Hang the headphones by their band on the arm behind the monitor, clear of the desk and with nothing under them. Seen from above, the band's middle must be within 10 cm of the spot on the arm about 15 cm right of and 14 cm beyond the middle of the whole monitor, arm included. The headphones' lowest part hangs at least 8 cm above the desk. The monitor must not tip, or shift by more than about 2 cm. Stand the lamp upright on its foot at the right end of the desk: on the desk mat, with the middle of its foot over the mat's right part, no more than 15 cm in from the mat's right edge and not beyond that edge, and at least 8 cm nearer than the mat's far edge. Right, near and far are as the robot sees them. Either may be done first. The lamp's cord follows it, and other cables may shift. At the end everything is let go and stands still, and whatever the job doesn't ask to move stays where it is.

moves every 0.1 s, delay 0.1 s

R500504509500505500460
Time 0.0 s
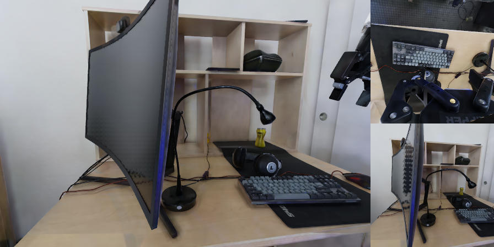C510 R599508355479596518404484477088e617427224

R499507519500511500460
R498514537500521500462
R497521551500529499473
R497526563500535499482
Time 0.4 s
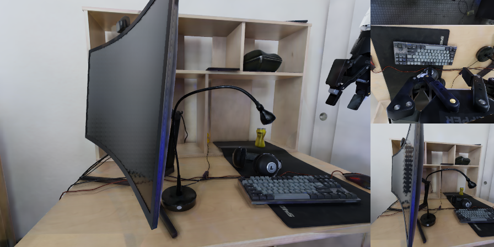C510 R598509358480596521403483484065e617425226

R498529570499538499492
R500530575499540499500
R500530579498541500500
R500530580499541500500
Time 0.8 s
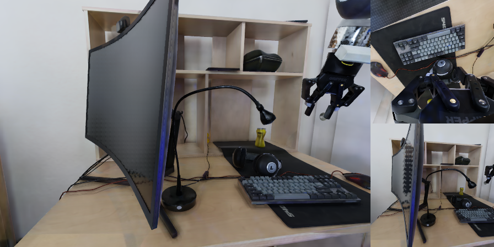C510 R596517376491596528404484524047e609417246

R500530582499541500500
R500530582499541499500
R500529582500541500500
R499529583501541500500
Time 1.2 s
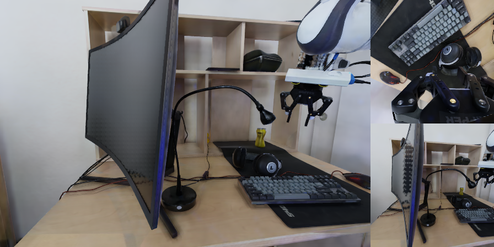C510 R595524393502596529419485557047e602413268

R499529584501541501500
R498530583501542501500
R499530582500542500500
R498529582500542499500
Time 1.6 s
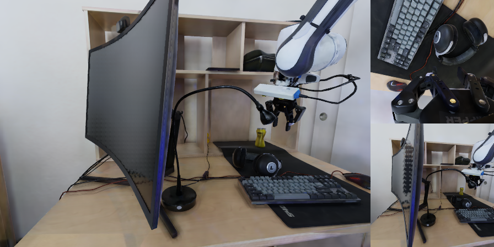C510 R594533416514595526453483586047e602419295

R497528582500542499500
R497528581500541498500
R498528580500540498500
R499525573500536497500
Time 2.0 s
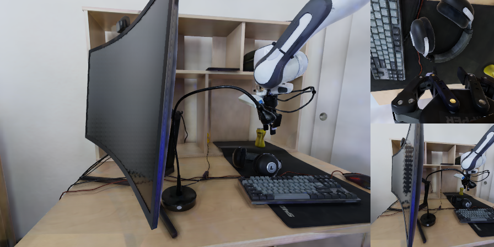C510 R593542436523596518491484598047e599431316

R498523566500532498500
R497518553500526499500
R496512543500520500500
R497506530500513500500
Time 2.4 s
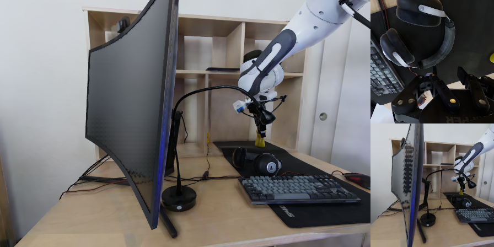C510 R593548450529595511518483597047e595446331

R497501520500508500500
R497498511500505500500
R497496506499504500500
R497496503499503500500
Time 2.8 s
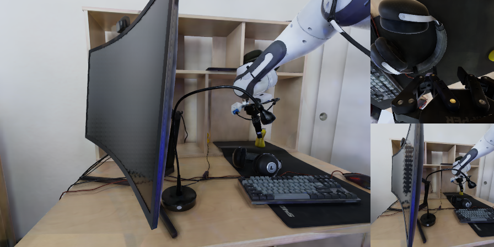C510 R593551457530595509527483595047e593455337

R498496502
R498498502
hold
hold
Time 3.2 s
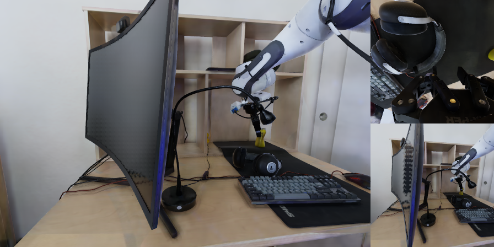C510 R592549457530595508529483594047e593456337

hold
hold
hold
hold
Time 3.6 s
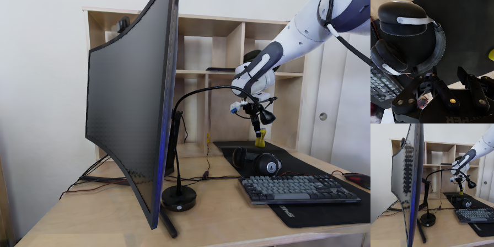C510 R592550458530595507529483594047e592458338

hold
R500510503500499500500
R499522506499497501500
R499541511498495501500
R498557516498493501500
R499563519499493501500
R499563520500493502500
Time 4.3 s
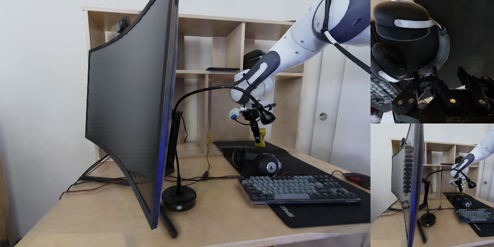C510 R592560458530595505528487595047e592463341

R500558518501494502500
R500553516502495501500
R500542514502496501500
R499533512502496501500
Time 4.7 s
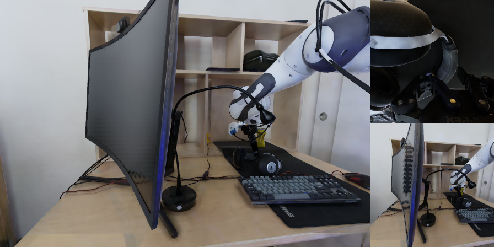C510 R592576460530595504525488596047e591475345

R498520511502496501460
R498510510502496501460
R498504508502497501460
R497505503501497502465
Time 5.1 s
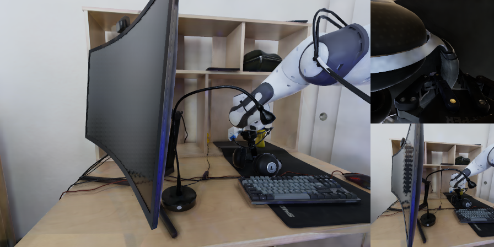C510 R592583462530595506525487596029e591481346

R497506500500497502475
R497507500500497501476
R497506500500498501476
R497506500
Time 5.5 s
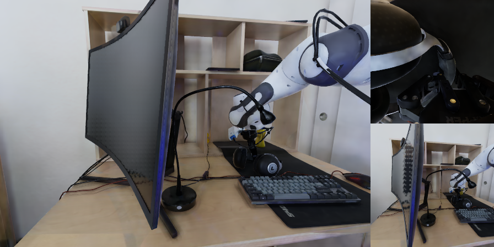C510 R592583462529595506523487596023e591482346

R497506500
R497506500
R497506500
R497506500
R497506500
R497506500
R497506500
R497506500
R497506500
R497506500
R497506500
R497494500501497501490
R497482499501495502490
R497458498501492502490
R498434496502489502490
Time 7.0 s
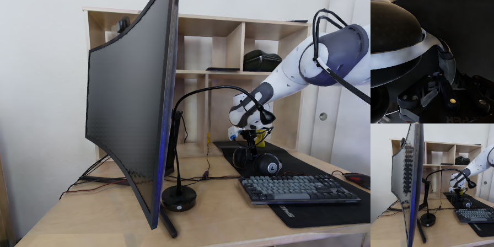C510 R592583463529595506521487597023e591482346

R492413492503482503490
R486401486503476505479
R479407476503469505482
R475417467502465505482
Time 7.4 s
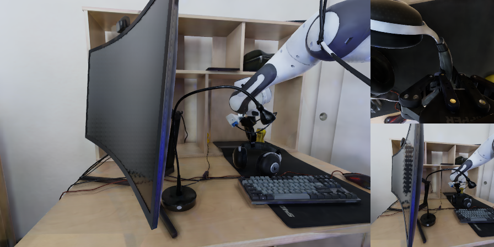C510 R587563465524596515503484599017e592467342

R471429461502462505482
R469437458502461505490
R468441458502461505490
R469441459503461504490
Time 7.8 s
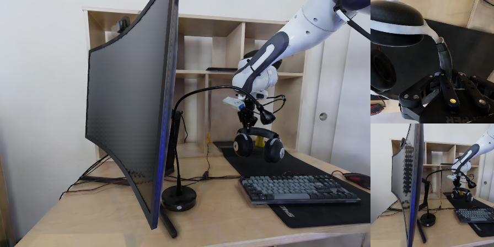C510 R578546462513596523472481594017e595450334

R469440461503460504490
R470440462504460503490
R470440464505460503490
R470440465505461503490
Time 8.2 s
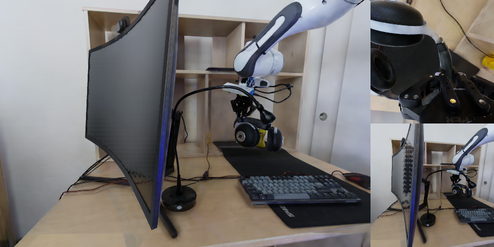C510 R565530453494596527436475573017e599438324

R470441466505461503490
R470442467505461503490
R471444466505462502490
R472445467504462501490
